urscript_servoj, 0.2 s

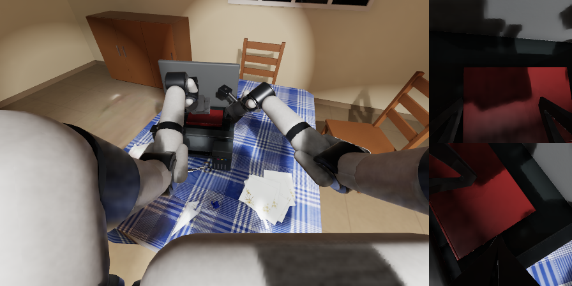R joints -33 3 -23 -75 -9 49 -45, 674 9 173, 38 52 -76, 81 -59 0, 0. L joints -28 -7 4 -82 3 74 -8, 694 127 193, 57 -20 -80, -13 -98 16, 89. Torso joints 640. Base. Camera 65 58 633, 70 0 -71, 0 -100 0
servoj([-0.5846, 0.0513, -0.4092, -1.3092, -0.1578, 0.8613, -0.7908]) # right
rq_move(255) # right
servoj([-0.4808, -0.1258, 0.0723, -1.4242, 0.0502, 1.2900, -0.1472]) # left
rq_move(3) # left
set_torso([0.640])
set_base([0.000, 0.000, 0.0000])

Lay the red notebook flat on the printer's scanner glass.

servoj([-0.5932, 0.0240, -0.3994, -1.2663, -0.1696, 0.8232, -0.7921]) # right
servoj([-0.5000, -0.1403, 0.0666, -1.3721, 0.0505, 1.2590, -0.1655]) # left
rq_move(6) # left
set_base([0.000, 0.000, 0.0001])
